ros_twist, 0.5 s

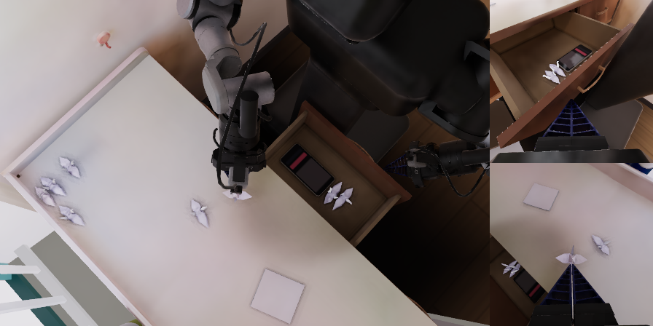R 341 -16 91, 43 39 -82, 67 -74 0, 4. L 6 226 -51, 56 -56 -61, -70 -71 0, 0. Camera 469 136 1250, -15 -15 -98, -70 72 0

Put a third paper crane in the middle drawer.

right_twist: {linear: {x: -0.113, y: 0.040, z: -0.002}, angular: {x: -0.02, y: 0.01, z: 0.51}}
right_gripper: {position: 0.004}
left_twist: {linear: {x: 0.000, y: 0.000, z: 0.000}, angular: {x: 0.00, y: 0.00, z: 0.00}}
left_gripper: {position: 0.000}
